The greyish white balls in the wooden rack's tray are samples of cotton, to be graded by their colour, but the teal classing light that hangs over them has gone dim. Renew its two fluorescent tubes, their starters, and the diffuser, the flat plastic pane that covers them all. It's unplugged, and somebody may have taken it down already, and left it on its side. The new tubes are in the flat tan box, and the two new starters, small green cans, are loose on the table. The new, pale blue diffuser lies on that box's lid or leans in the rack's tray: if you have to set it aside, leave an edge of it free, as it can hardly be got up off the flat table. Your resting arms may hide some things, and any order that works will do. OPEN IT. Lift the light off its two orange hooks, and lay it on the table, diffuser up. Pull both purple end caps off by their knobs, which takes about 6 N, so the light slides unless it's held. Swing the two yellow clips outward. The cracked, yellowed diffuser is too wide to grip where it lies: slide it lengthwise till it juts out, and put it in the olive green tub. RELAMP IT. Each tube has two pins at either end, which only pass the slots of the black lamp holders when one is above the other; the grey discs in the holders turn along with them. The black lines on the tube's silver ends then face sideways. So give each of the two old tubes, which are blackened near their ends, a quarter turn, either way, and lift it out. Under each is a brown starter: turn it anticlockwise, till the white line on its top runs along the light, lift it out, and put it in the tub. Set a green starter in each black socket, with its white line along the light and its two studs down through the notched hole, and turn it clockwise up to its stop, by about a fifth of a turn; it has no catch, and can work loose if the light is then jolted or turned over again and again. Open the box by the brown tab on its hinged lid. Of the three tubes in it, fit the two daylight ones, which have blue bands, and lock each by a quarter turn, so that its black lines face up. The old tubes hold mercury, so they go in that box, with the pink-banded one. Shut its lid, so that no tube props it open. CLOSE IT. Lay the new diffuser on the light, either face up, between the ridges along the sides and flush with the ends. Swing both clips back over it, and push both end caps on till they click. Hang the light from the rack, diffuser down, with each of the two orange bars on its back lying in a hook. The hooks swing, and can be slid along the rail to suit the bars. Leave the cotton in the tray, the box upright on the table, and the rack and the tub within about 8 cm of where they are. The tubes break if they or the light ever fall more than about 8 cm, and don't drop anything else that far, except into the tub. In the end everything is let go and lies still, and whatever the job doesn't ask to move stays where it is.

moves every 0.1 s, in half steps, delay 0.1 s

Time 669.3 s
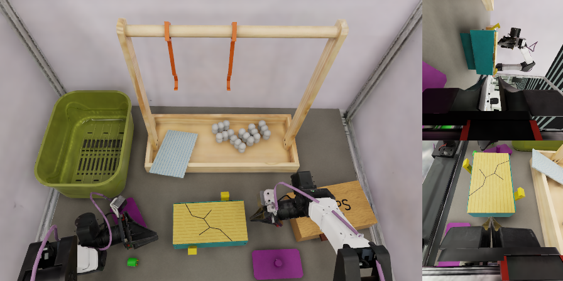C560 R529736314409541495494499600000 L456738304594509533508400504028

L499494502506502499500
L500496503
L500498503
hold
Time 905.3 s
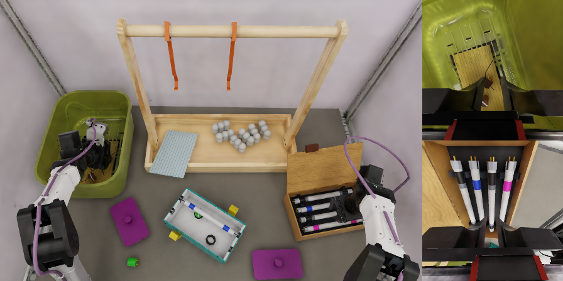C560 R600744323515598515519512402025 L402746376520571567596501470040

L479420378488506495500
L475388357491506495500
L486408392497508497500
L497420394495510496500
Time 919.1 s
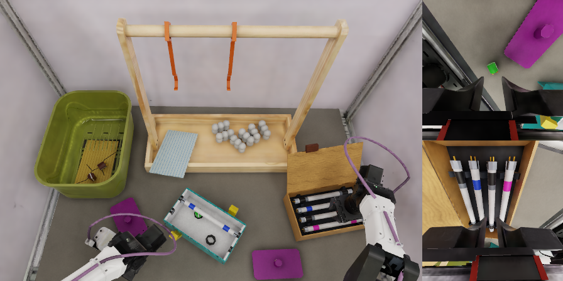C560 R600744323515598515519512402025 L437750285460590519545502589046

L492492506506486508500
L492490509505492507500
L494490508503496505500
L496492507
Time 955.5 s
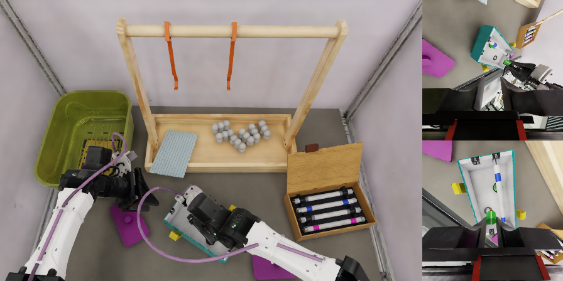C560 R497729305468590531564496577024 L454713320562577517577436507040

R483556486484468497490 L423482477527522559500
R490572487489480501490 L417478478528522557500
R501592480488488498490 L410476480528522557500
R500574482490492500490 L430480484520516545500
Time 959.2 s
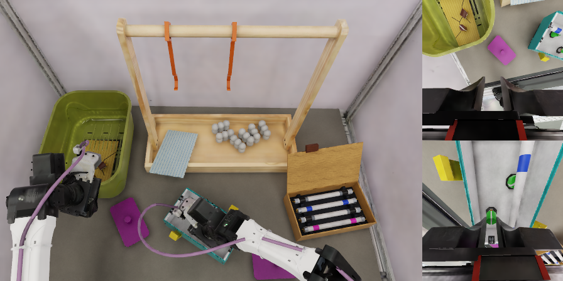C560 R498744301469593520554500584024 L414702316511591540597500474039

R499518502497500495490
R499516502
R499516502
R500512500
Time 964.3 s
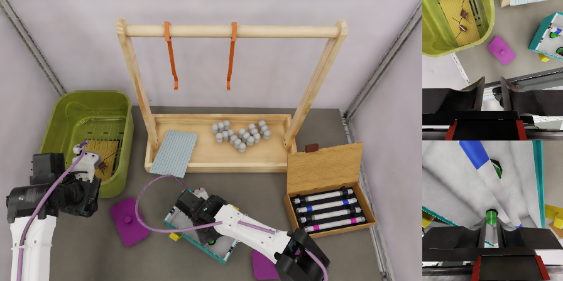C560 R498748301495599512593500538024 L415702316511591540597500474039

R506504502499550502490
R506504502499550502490
R507504504499552502490
R506504502499552502490
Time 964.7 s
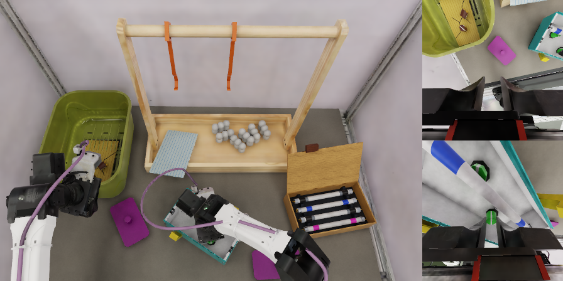C560 R498747301498599513599500517024 L415702316511591540597500474039

R506504502500554503490
R506504502500552503490
R505504504500554503490
R505504504500554503490
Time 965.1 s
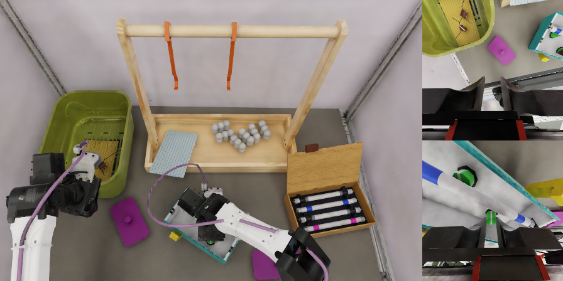C560 R498747301501599512600499497024 L415702316511591540597500474039

R505504504500554503490
R505504504502546504490
R505504504502540504490
R505504504502532504490
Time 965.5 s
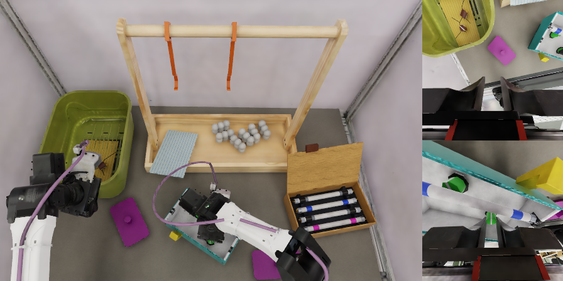C560 R498747301504599512598499478024 L415702316511591540597500474039

R505504504502524504490
R506504502500518503490
R507504504500514503490
R506504502500514503490
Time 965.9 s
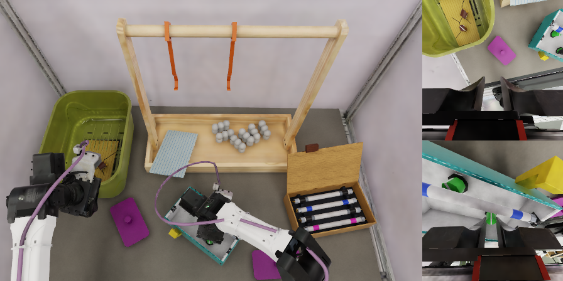C560 R498747301504599512596499472024 L415702316511591540597500474039

R506504502500514503490
R504504501500510503514
R506504502502508501511
R506504502500506500510
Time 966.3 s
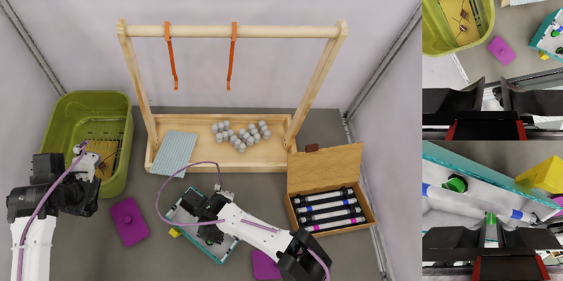C560 R498748301504599512594500467034 L415702316511591540597500474039

R503496503
R496490505503494503500
R495490503503494503500
R500474500502494501500
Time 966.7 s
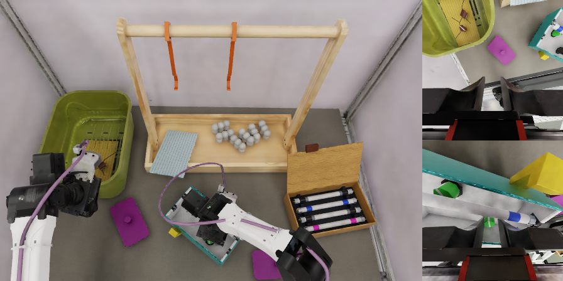C560 R499749301505599511593499464034 L415702316511591540597500474039

R503456497500494500500
R500438500502494501500
R495424503503494503500
R496434505503494503500
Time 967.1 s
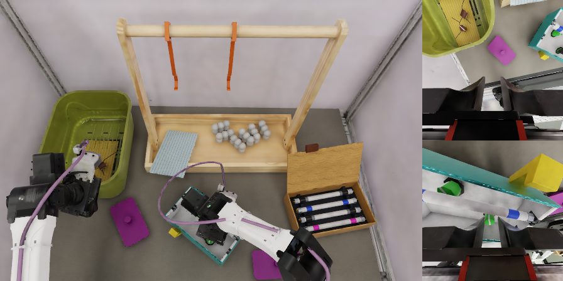C560 R498746302505599511593499464034 L415702316511591540597500474039

R503452500
R508472496
R507480495
R503480497
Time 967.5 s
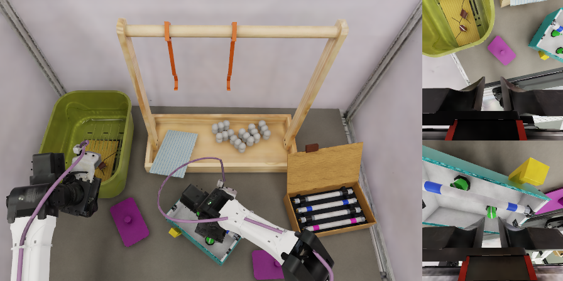C560 R498742302505599511593500464034 L415702316511591540597500474039

R501480498
R500480500
R500484503
R500490500
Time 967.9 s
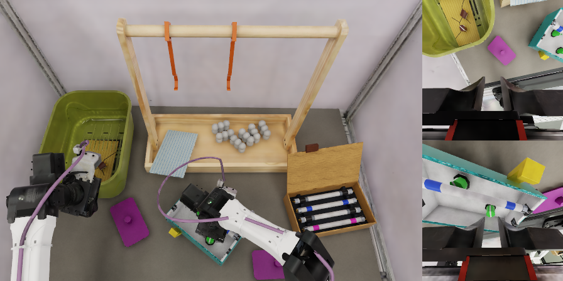C560 R498740302504599512594500466034 L415702316511591540597500474039

R500496500
hold
hold
hold
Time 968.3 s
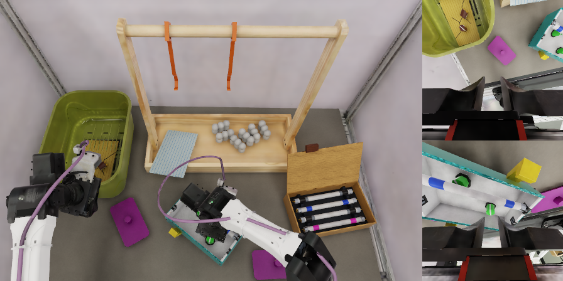C560 R498739302504599512594500466034 L415702316511591540597500474039

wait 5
R517478501500504497500 L514504499499512502487
R536454501498510493500 L528508497500524503487
R551438501498512490500 L538510495500534503490
R572442513500520490500 L549516491500542503500
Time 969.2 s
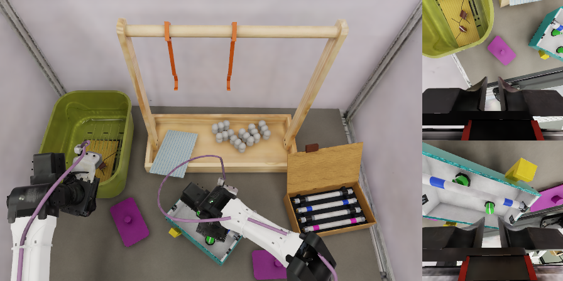C560 R500735302505599511594499465034 L416702316512591540595501469027

R590458523505526491500 L554520485499544502500
R593476525505530491500 L554524482499542502500
R597492524503530490500 L554520482500544503500
R600504518500530487500 L552518481502544504500
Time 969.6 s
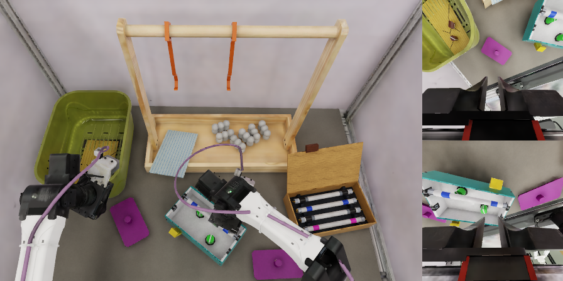C560 R510728307507599515590501456034 L423704315518592536588501453026

R599512515496530486500 L552518481500544503500
R602514518499530486490 L551518480500542503500
R604514516499530486490 L549520481502540501500
R601514513499528486493 L548520480502540501500
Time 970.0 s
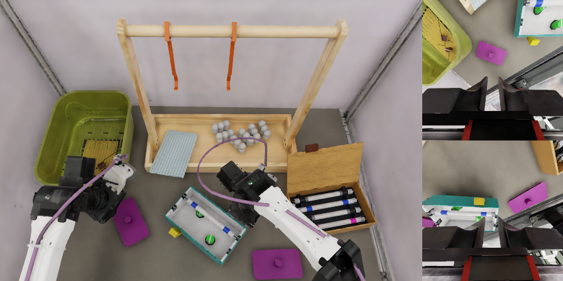C560 R523727312513598515582498443028 L430706314524592532577502436026

R601514516499528489500 L548520480502540501500
R601518516499528489500 L548518480502540501500
R599522515497528487500 L548518480502540501500
R597522518500526487500 L548518480499540502500
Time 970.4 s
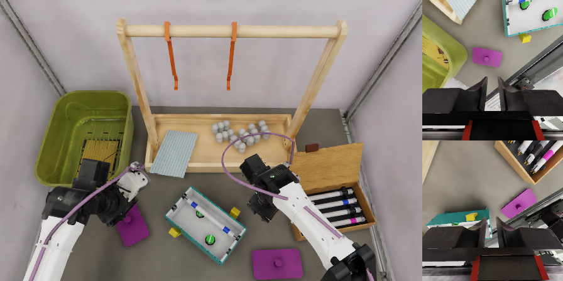C560 R538727316519597513572496431025 L437708312528592528565503424026

R594522518500524487500 L548520480499540502500
R594524518500524487500 L548522480499540502500
R596524520502524488500 L548526480496540502500
R597526521502524488500 L548528480495542503500
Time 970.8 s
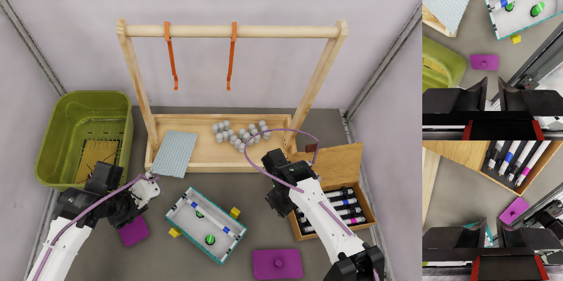C560 R552729320525596510560493421025 L444709310532592524550505413026

R594528521500524490500 L548530480495540503500
R593528523500524490500 L546530479495542503500
R593532523500524490500 L548528477496540502500
R591538521499524489500 L545528477496540502500
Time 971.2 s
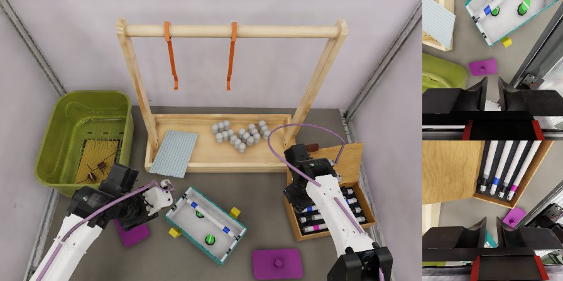C560 R568730325530595509546494411025 L452711308535592516531505405026

R590546523499524489500 L548528477496540502500
R590554523496524489500 L546530476495542503500
R589556524496524489500 L546530476495542503500
R589560524498524490500 L546530476495542503500
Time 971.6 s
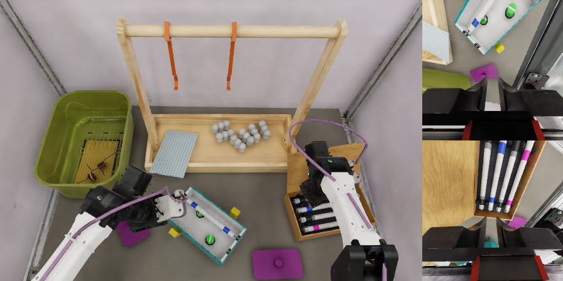C560 R580732329534594507534495406025 L458714307536593510515505401026

R589560527498524490500 L549528476496544505500
R579554527499520492500 L545524477497542503500
R565566512495514493500 L552524475497546503500
R552572499493510496500 L556522476496550502500
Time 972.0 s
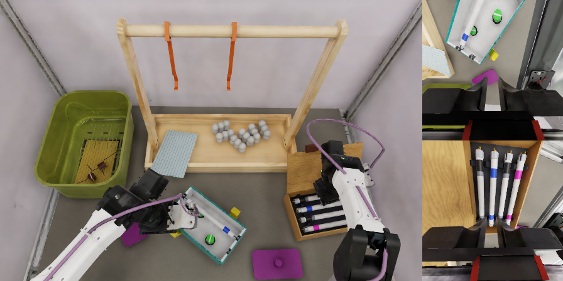C560 R592739332537593501522493403025 L464717304535594502496504400026

R534558497494506498500 L563520474496554502500
R522550489491502498500 L569518474497558500500
R509538489491500498500 L566518471499558502500
R506532489493498499500 L562518469497558503500
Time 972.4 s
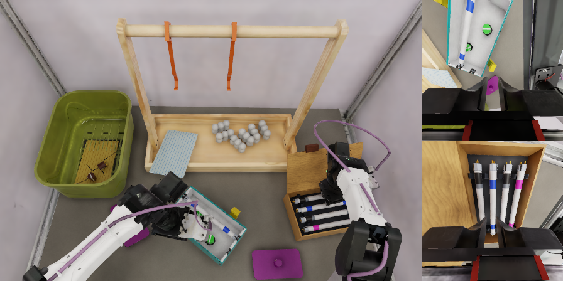C560 R597743333538593501518493402025 L473721302533594493472503404026

R504532485491500498500 L561518470497554503500
R504532485490500500500 L556518474496548502500
R504528485490500500500 L542516475496540502500
R504520493 L525520476495528503500
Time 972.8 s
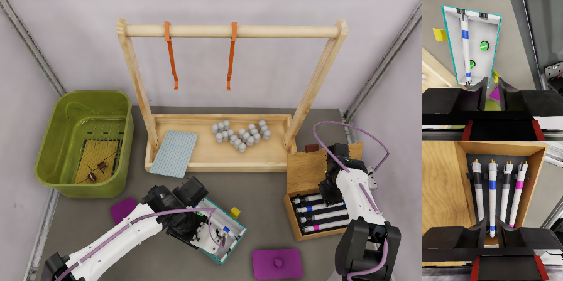C560 R597745332538592499519492402025 L483724301530594486450503413026

R504508495 L514522477495520503500
L506524477493514502500
L505526478493512502500
L504528477493512502500
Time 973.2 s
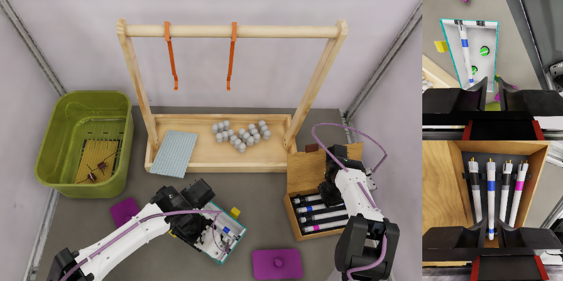C560 R597747332538592497519489402025 L486726300529594485443504418026

L502534476492510506500
L500536474492510506500
L500534474492510506500
L496528476492508506500
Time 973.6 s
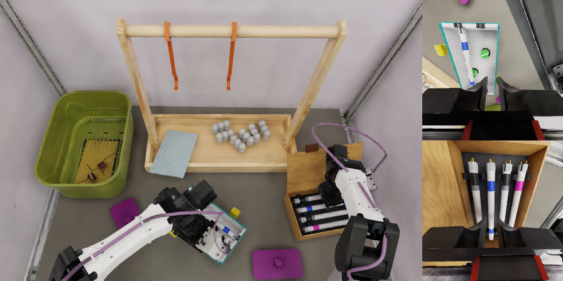C560 R598747332538592497519489402025 L488729300528594484441504419026

L495522478492508504500
L494518476492506504500
L492518475492506504500
L492516475492506506500
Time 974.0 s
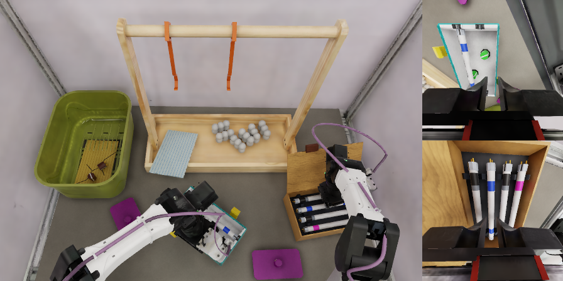C560 R598747332538592497519489402025 L488729300528594483440504420026

L492514475492506506500
L494512479493504505500
L493510481493504505500
L492508488495502503500
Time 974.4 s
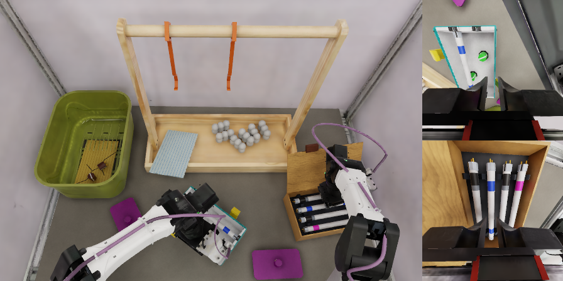C560 R598747332538592497519489402025 L488731298527594482439502421026

L497502495
hold
hold
hold
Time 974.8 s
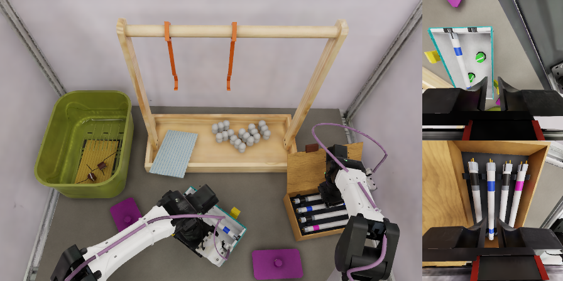C560 R598747332538592497519489402025 L487731297527594480438500421026

hold
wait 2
R498498514519500503500 L506508508503500497500
R500496528535498505500 L510518513504500495500
R500494528550496508500 L511530515504500495500
